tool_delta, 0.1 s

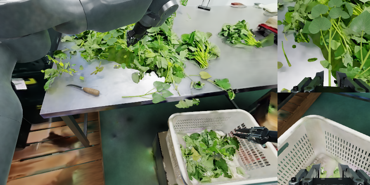R 541 625 266, -49 76 42, 75 11 65, 34. L -16 369 587, -30 85 43, 82 -1 57, 25. Camera 556, 5 78 62, 100 -7 0

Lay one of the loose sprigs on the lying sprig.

R500500500500500500501 L496500506500500500501
